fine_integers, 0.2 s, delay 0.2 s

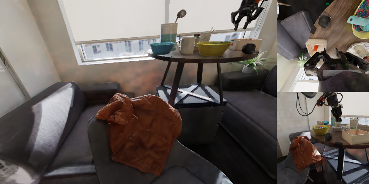R 551 -398 135, 16 -29 -95, 69 71 -10, 39. Camera 177 522 148, 78 -41 -47, -49 -87 -6
55073,-39752,13474,10549,26684,-3083,3893

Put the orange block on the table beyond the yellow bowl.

53807,-50066,10507,15003,24440,-2510,3948
